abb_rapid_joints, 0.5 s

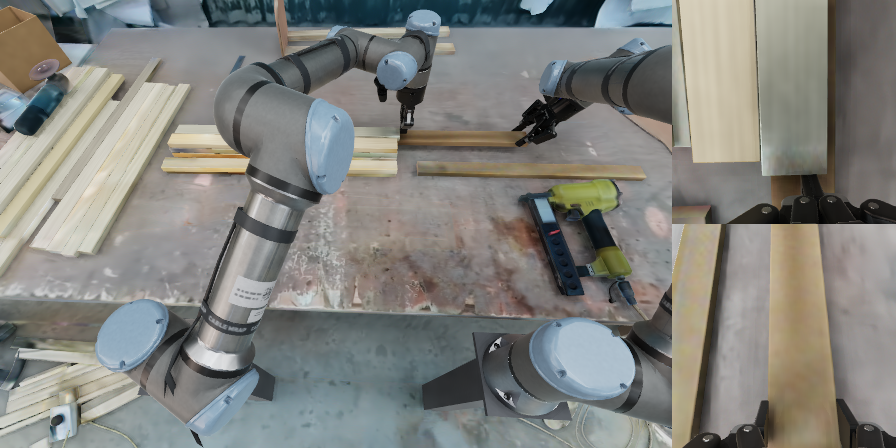R joints -102 -130 -84 -63 120 -104, 659 -490 41, 1 52 -86, 100 -1 1, 49. L joints -118 -143 -51 -76 90 -118, 663 -144 60, 0 0 -100, 100 0 0, 1. Camera -109 -1 757, 52 5 -85, 5 -100 -3
T_ROB_R: MoveAbsJ [-102.0,-129.7,-83.8,-62.9,120.3,-103.6], vmax, fine, tool0;
T_ROB_R: g_MoveTo 48.6;
T_ROB_L: MoveAbsJ [-118.0,-143.1,-51.3,-75.6,89.8,-117.8], vmax, fine, tool0;
T_ROB_L: g_MoveTo 0.7;

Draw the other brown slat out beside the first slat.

T_ROB_R: MoveAbsJ [-105.3,-131.6,-80.1,-66.8,119.8,-107.2], vmax, fine, tool0;
T_ROB_R: g_MoveTo 8.6;
T_ROB_L: g_MoveTo 0.2;
